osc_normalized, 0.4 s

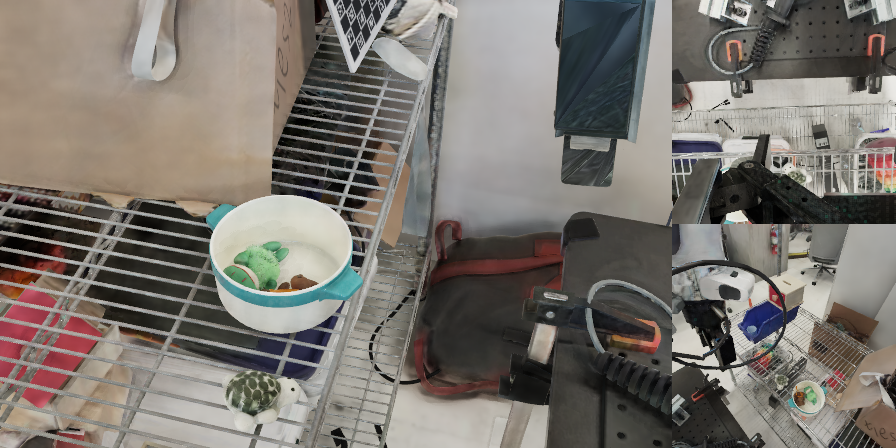R 367 22 345, -12 -2 -99, -2 100 -2, 88. Camera 387 379 594, 21 -69 -69, -96 -30 0

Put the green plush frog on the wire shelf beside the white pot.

[0.417, -0.078, -0.270, 0.044, -0.099, -0.694, -1.00]
